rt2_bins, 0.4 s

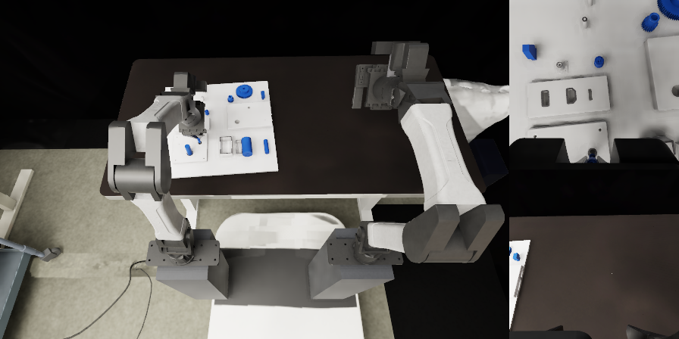R 335 -250 237, 77 1 -64, 0 -100 -1, 73. L 358 233 53, 44 -2 -90, -4 -100 0, 10. Camera -192 38 848, 47 1 -88, 0 -100 -2

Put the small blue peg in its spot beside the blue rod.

0 128 128 128 128 128 128 5 127 128 124 128 132 129 255
